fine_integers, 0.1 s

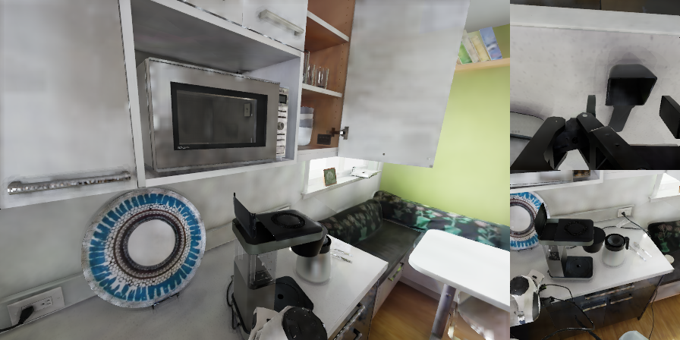R 461 437 39, 45 9 -89, -20 98 0, 64. Camera 137 613 647, 83 -52 -21, -53 -85 3
46055,43722,3936,-2658,26501,697,6368

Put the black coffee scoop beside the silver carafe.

46185,43704,3003,-2648,26465,658,6336
